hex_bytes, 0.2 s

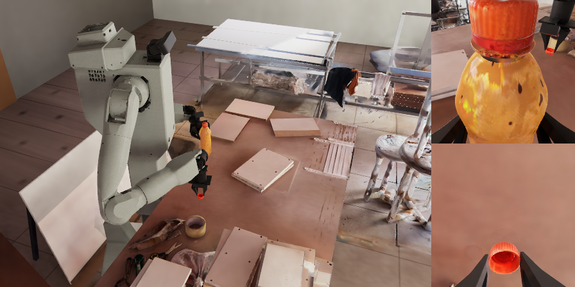R -72 1235 1379, -1 100 0, 99 1 -14, 29. L -60 1145 1741, 42 22 -88, -90 -1 -43, 61. Camera 1307, 0 56 83, 100 0 0

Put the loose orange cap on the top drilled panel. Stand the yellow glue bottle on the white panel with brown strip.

88985479D80F80277EC168466057A08397FC7E16F3
